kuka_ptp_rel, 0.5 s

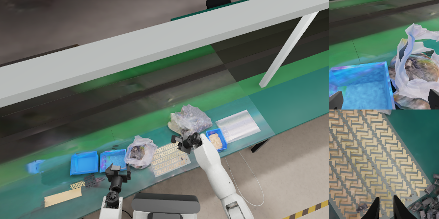R joints -19 -24 29 91 32 -34 77, 562 -73 99, 7 45 -89, 99 -14 1, 15. L joints -37 5 4 -129 6 24 -1, 406 264 173, 92 3 -38, 2 -100 -1, 89. Camera 78 9 1430, 49 2 -87, 6 -100 1

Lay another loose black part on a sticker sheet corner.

R: PTP_REL {A1 0.08, A2 -2.37, A3 -2.56, A4 -4.90, A5 -0.81, A6 3.73, A7 -1.27}
R: GRIP(14.7)
L: GRIP(89.2)
